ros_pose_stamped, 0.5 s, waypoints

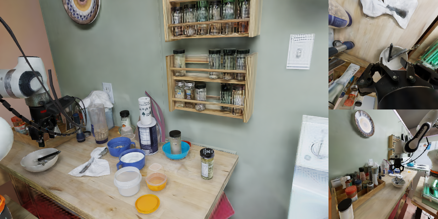R 326 269 115, -3 10 -99, -89 -45 -1, 63. Camera -81 -607 528, 77 53 -35, 54 -84 -7
pose: {position: {x: 0.3262, y: 0.2686, z: 0.1152}, orientation: {x: -0.851, y: 0.523, z: 0.040, w: 0.032}}
gripper: {position: 0.0633}

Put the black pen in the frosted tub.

pose: {position: {x: 0.3239, y: 0.2736, z: 0.0505}, orientation: {x: -0.834, y: 0.550, z: 0.044, w: 0.027}}
gripper: {position: 0.0283}
